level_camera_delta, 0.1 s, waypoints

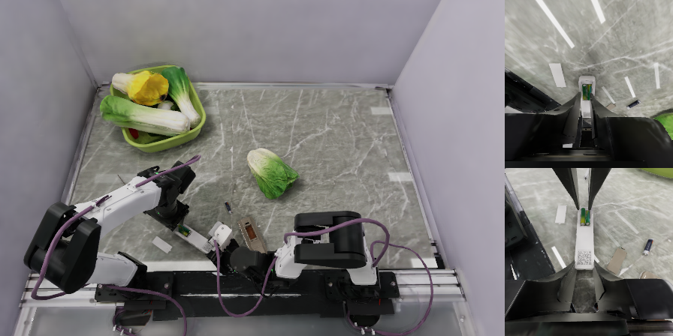R -92 950 294, -79 34 51, 54 0 84, 35. L -196 918 358, -18 98 10, 55 1 84, 21. Camera 969, 2 86 51, 100 -3 0

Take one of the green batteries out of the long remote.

R500500500500500499488 L496512500501500501499
